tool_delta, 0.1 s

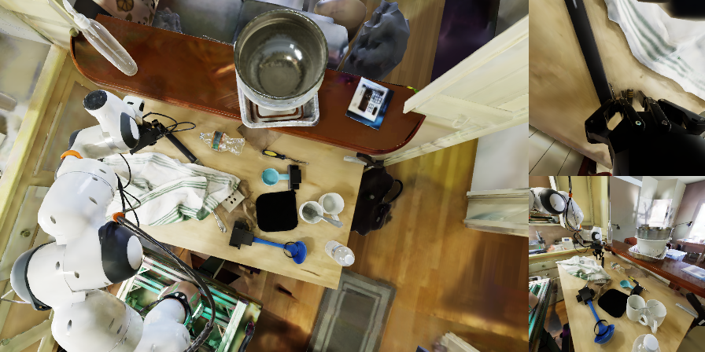R -469 977 279, 1 100 -2, -86 0 -51, 34. Camera 989, 0 99 12, 100 0 0

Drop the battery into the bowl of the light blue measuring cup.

R490498507500497500466
